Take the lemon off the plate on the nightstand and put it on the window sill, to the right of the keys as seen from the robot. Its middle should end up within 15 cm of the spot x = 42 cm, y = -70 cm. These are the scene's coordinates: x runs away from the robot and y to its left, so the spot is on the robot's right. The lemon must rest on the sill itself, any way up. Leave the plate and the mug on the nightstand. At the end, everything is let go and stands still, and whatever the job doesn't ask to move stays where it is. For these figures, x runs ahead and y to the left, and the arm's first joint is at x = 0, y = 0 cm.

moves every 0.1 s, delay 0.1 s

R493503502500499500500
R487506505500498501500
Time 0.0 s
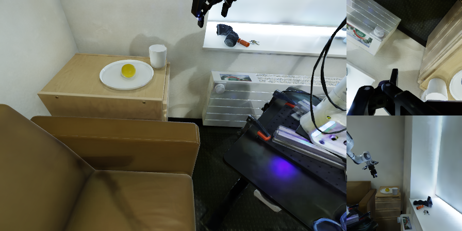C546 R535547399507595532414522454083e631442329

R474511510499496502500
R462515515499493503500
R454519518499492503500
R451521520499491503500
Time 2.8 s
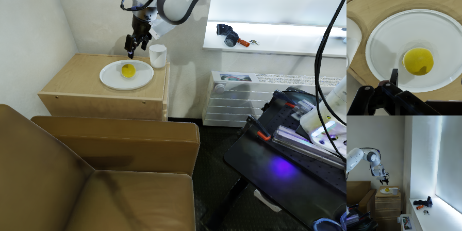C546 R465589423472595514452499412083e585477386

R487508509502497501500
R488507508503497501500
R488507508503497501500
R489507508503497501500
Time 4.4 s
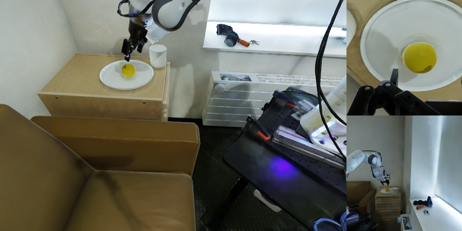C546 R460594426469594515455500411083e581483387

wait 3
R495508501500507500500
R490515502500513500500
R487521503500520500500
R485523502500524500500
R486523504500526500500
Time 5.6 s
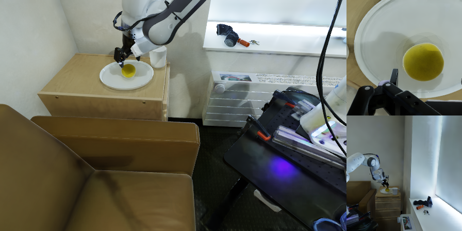C546 R455604428476594525428499431083e571492381

R494529511499527499500
R495530511499520499500
R496530510498514499500
R497527510498509499500
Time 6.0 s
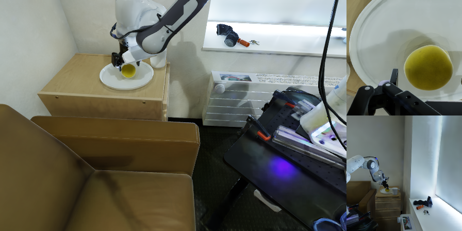C546 R452612430481593530415500447083e566500378

R498523509498507499500
R500518507498506498500
R501514504498506498500
R502509502498505498460
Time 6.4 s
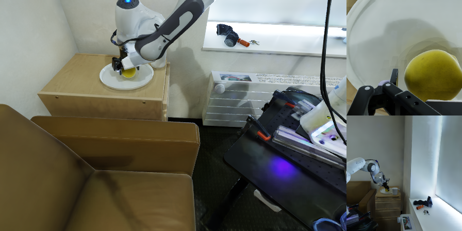C546 R451618433481593531414500449083e564507379

R503505500498505498460
R504503499498505498460
R505503499498505498460
R506504499498505498460
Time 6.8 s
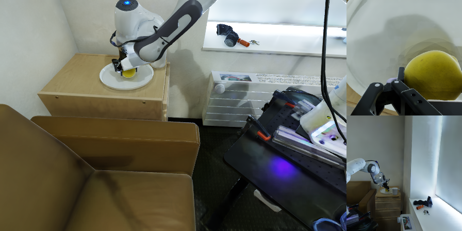C546 R450619433481593531414500449067e563510378

R506504499497505498460
R506504499498504498460
R505504499498503498490
R505504499
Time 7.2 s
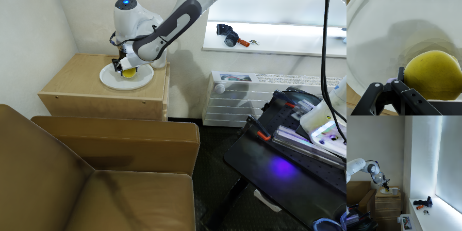C546 R450619433483594531412499452068e563510378

R504503499
R503503499
R503495499
R503487499
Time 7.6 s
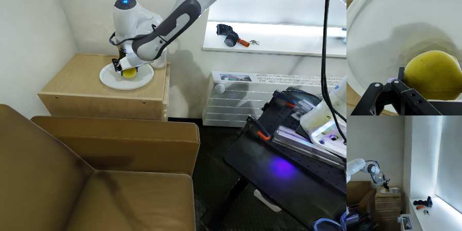C546 R451619433484594530412500453068e563510378

R504475499
R505463500
R506453500
R508446500
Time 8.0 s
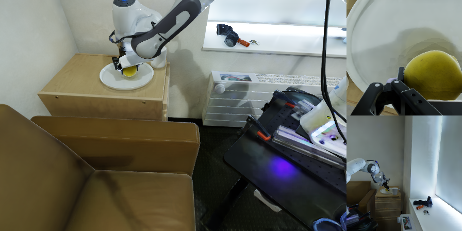C546 R451616434485594531411501454068e564508378

R514445500
R520446500
R518459498499497500490
R515471496499497500490
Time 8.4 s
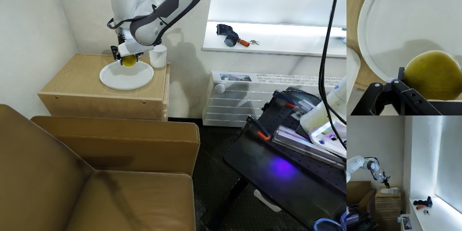C546 R453605436485594531410501456068e566500378

R511481493499496500490
R507486492499496500490
R504487494499496501490
R502486495499496501490
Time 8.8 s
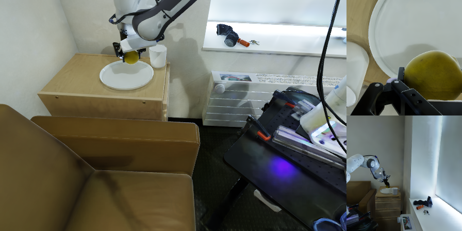C546 R456602436486594531410502456068e568495378

R502486497500496501490
R502490498500497501490
R501496499
hold
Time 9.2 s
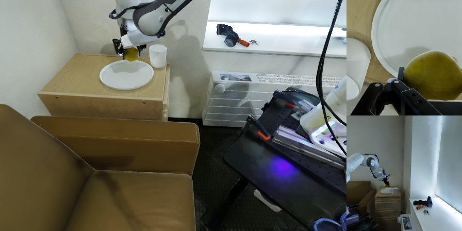C546 R456598435485594530411501453068e569492378

R498504500
R497504501
R497502501
R497501502
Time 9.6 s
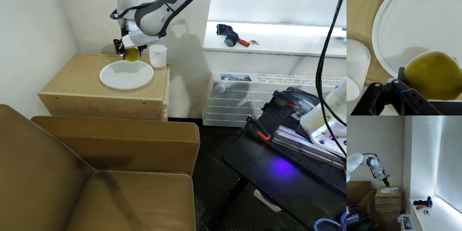C546 R457598434485594530412501453068e570491379

R497501502
R498501502
R498501502
R498501502
R504499504
R510496506500502500490
R523491510500503500490
R536487512500505500490
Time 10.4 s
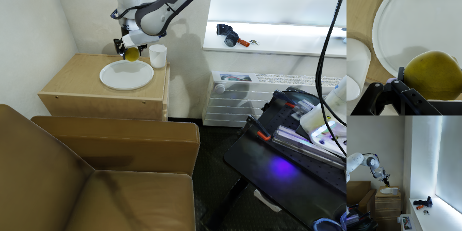C546 R457598435484594530412500453068e570490379

R547482512500506500490
R554480510501507499490
R558479508501508499490
R560480505501508499490
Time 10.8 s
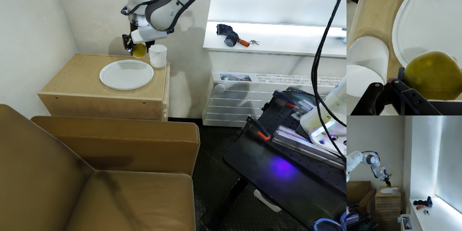C546 R467595441485594530410500456068e575484381

R560481504500509499490
R561483504500509500490
R560483505500509500490
R560485505501510500490
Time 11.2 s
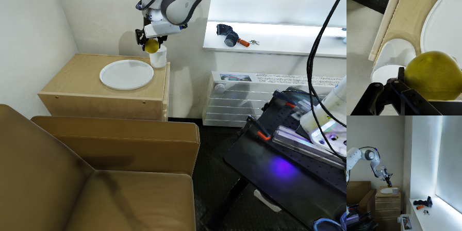C546 R481592445487594531407500462068e582475380

R559485505501510500490
R558485504501510500490
R557486504500510500490
R557486505500510500490
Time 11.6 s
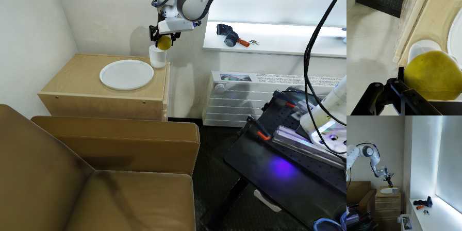C546 R496589449490594532405500470068e589467379

R557487505500510500490
R556487505501511500490
R556488505501511500490
R554488505501511501490
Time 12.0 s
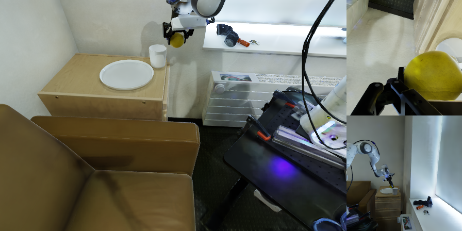C546 R511587453493594533403501478068e595462378

R554488505501511501490
R554488506501511501490
R554489506501511501490
R554489506501511501490
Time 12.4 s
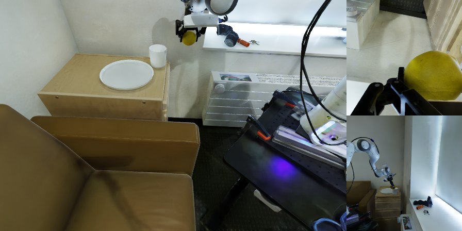C546 R526586457496594533401501487068e601458376

R553490506501511501490
R553490506501511501490
R552490507501512501490
R552490507501512501490
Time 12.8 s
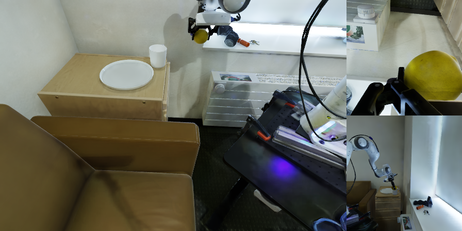C546 R541585460499594533400501496068e607454374

R551490507501512500490
R550491507501511500490
R550491508501511501490
R550492508501511501490
